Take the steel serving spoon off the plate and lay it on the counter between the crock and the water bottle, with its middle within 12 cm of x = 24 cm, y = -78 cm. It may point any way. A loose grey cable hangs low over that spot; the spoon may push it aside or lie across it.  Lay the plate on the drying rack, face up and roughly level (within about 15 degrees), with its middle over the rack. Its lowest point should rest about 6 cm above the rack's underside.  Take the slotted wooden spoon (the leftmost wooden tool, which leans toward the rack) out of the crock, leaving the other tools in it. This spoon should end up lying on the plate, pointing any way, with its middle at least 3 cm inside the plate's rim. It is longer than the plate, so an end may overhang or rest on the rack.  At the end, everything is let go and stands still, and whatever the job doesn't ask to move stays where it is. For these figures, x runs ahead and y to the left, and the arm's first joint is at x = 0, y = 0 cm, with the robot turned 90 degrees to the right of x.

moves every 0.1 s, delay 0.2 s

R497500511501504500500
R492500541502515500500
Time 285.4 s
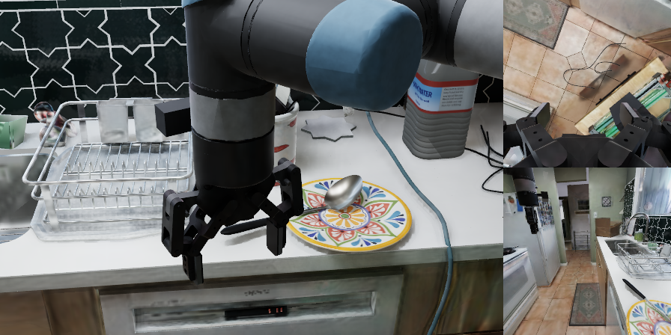C530 R495599373501600498587500549085

R489501584505530499500
R494505626506544499500
R509512654508553498500
R513510606505536499500
R529515610506537499500
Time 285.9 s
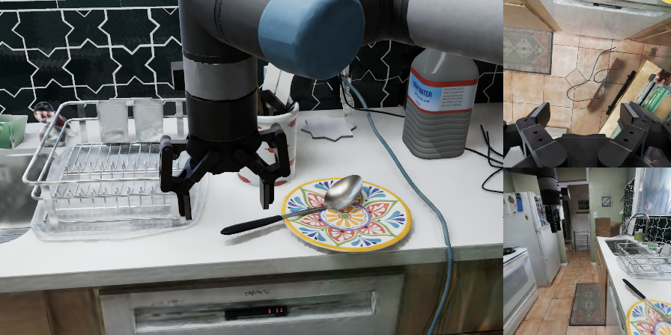C530 R492600405502600504599498512085

R546519619507541499500
R542518604506536499500
R548519585505531499500
R549519572504527499500
R552520572504528499500
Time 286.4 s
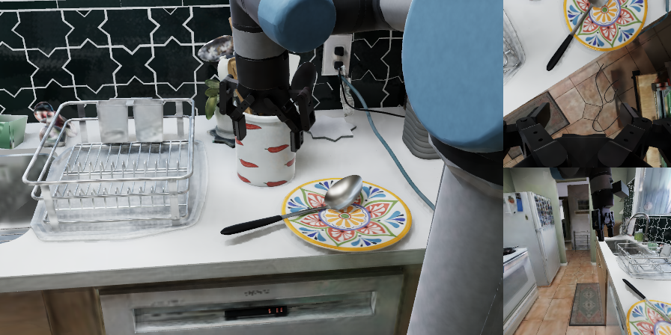C530 R507606457508599512588499453085

R526510532501513499500
R509503508500504500500
R502501501
R502502500
R502502500
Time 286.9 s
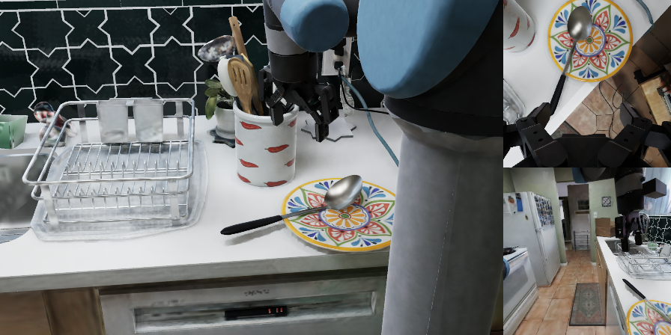C530 R519611475512598513574500433085

R502501499
R502501499
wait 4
R496512507499502501500
R486544523497509504500
R475585539494517508500
R469614543493522510500
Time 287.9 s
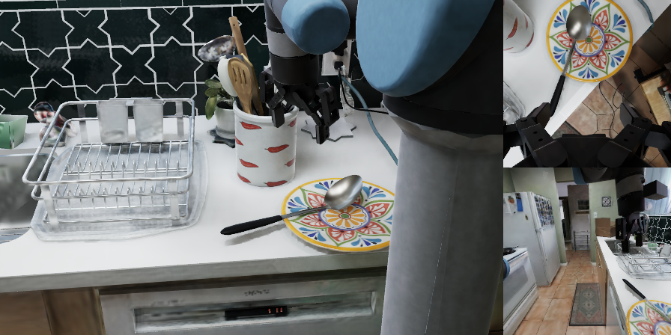C530 R519614476511599512573500431085

R471614535492522510500
R480584521494516506500
R491541510497508503500
R498511503
hold
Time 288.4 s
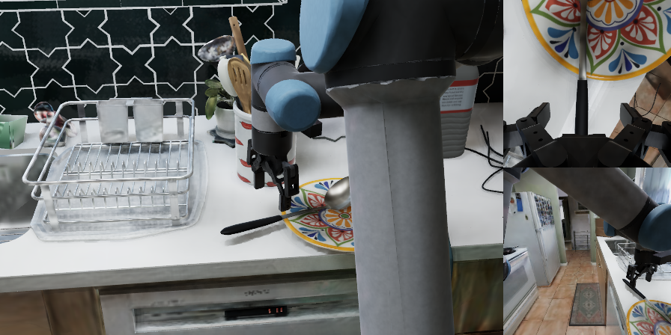C530 R508658491501600500549499413085

hold
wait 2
R498510501
R498529502
R498537501
R499525499
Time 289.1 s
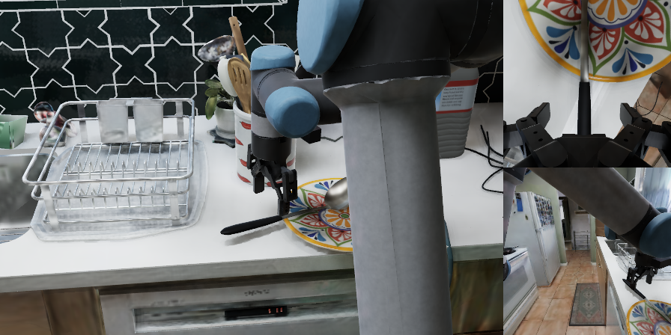C530 R508660491500600500549500413085

R499508498
R499501499
R499501499
R499501499
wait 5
R499501499500500500460
R499501499500500500460
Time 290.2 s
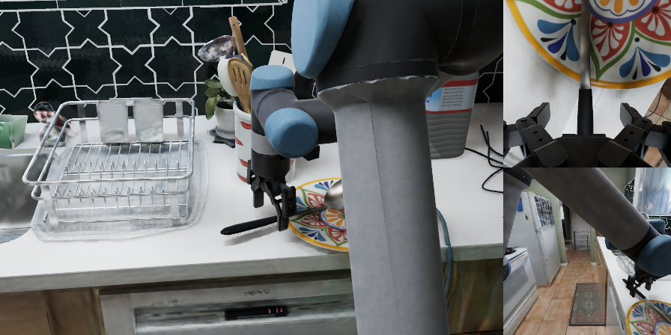C530 R508667491500600500549500413085

R499500499500500500460
R499500500500500500460
R499500500500500500460
R499500500500500500460
R500499500500500500472
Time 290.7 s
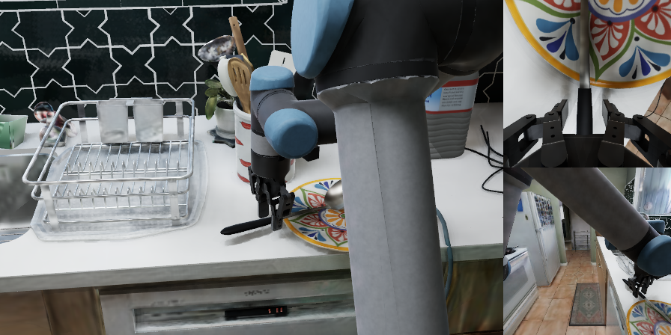C530 R508668491500600500549500413035

R500499501500500500481
R500499501500500500481
R500499501500500500481
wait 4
R512483503501502500490
R523466507501504500490
R540457511502507500490
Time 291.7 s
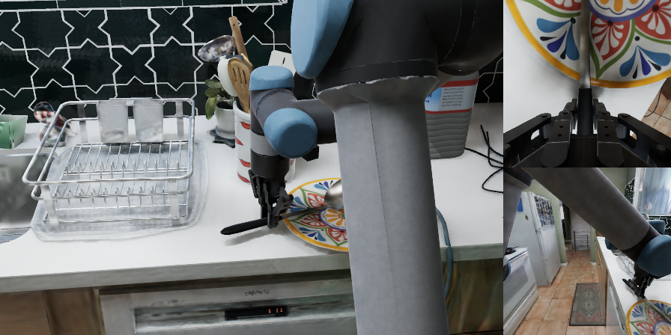C530 R508667491500600500549500413019

R549460514502508500490
R556463516502509501490
R556462516502509501490
R556462516503509501490
R556462516503509500490
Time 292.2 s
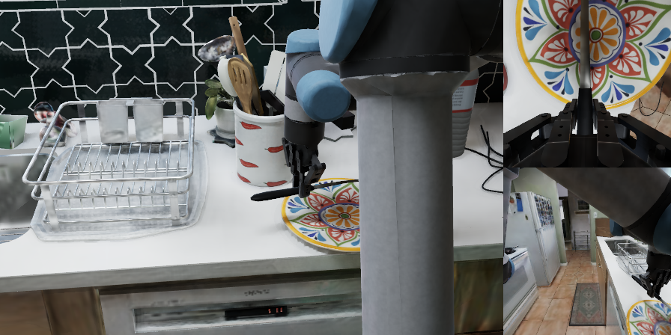C530 R525651496500600502540502408019

R557462516503510500490
R557462516502510500490
R538474510502506500490
R518487505
R504497501
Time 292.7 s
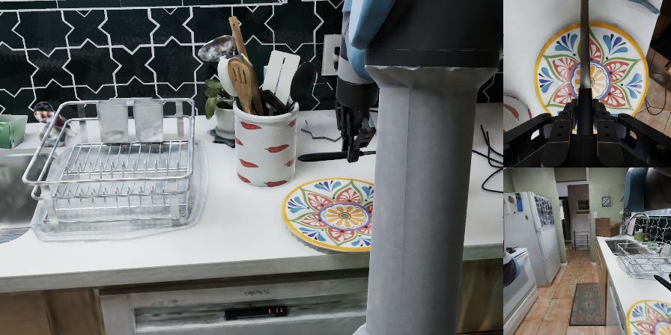C530 R550634503500600505526505404019

R504498501
R504498501
R503498501
R502499500
hold
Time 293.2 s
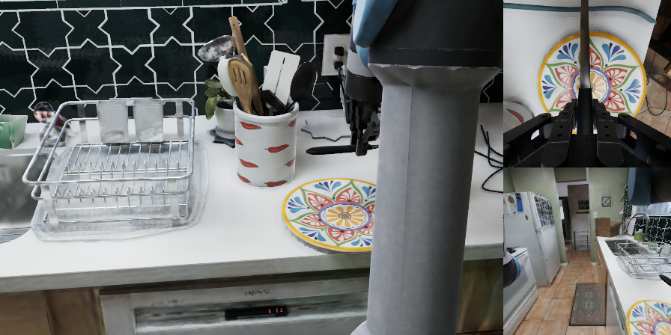C530 R551633503500600506526506404019

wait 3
R503504512500503500490
R508514541502509500490
R516531577503517500490
R521550600505523501490
R524562603505525501490
R521563587505522502490
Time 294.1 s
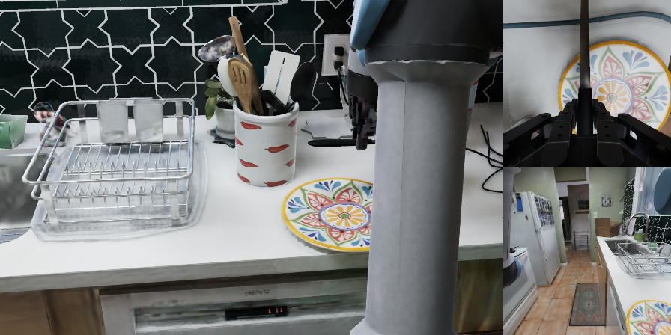C530 R556642526501600510509510401019

R515547557503515501490
R507526525501507501490
R502509506
R500504500
R500504500
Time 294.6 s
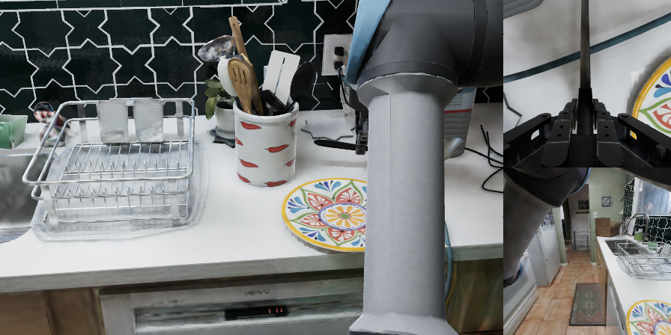C530 R562658550502599515488515402018

R500504500
R500504500
R500503500
R500502499
hold
